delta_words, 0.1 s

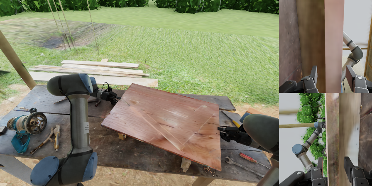R 522 749 484, -92 1 39, 1 100 -1, 37. L -163 760 781, 92 -1 -39, -1 -100 1, 49. Camera 844, 0 65 76, 100 0 0

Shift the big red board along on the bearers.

R left 8 up 2 away 4 tipaway 0 open 1 L right 9 up 3 near 5 tipaway 0 close 1
